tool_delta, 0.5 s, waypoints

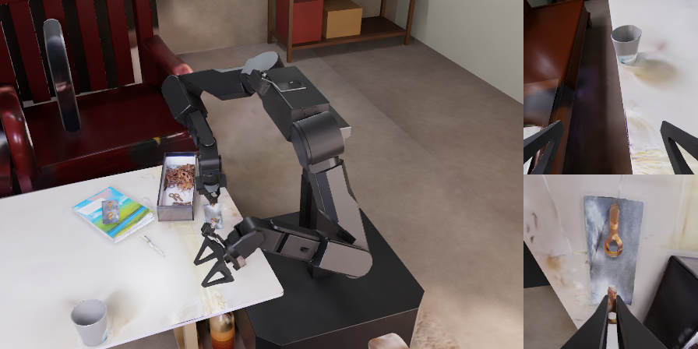R -169 1161 1533, -1 100 6, -99 0 -16, 7. L -155 1031 1058, -78 53 -33, -30 15 94, 99. Base. Camera 1214, 0 56 83, 100 0 0

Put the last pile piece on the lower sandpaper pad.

R503500520498500501494 L499500500500499500500 B500500500
